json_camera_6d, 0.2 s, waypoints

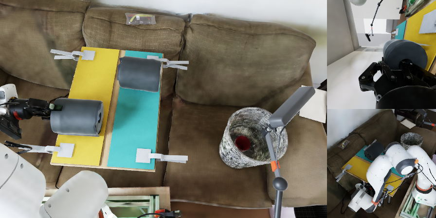R -375 8 836, 100 5 4, -6 43 90, 46. Camera 1413, 6 -43 -90
{"arm": {"position": [-0.375, 0.008, 0.836], "rotation": [-0.029, 0.899, -0.437, -0.057, 0.435, 0.899], "gripper": 0.046}}

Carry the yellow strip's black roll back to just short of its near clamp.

{"arm": {"position": [-0.377, 0.009, 0.839], "rotation": [-0.029, 0.899, -0.438, -0.060, 0.436, 0.898], "gripper": 0.007}}
